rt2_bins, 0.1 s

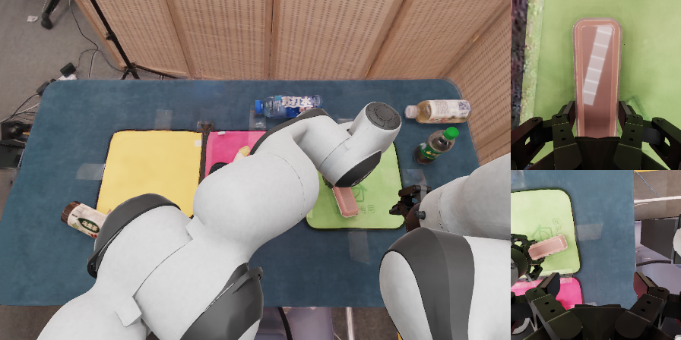R 332 -256 303, 1 1 -100, -100 3 -1, 85. L 531 -233 30, -5 -2 -100, 30 -95 0, 49. Camera 233 -11 840, 36 3 -93, 8 -100 0

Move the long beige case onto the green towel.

0 128 128 128 128 128 128 0 128 128 128 128 128 128 229
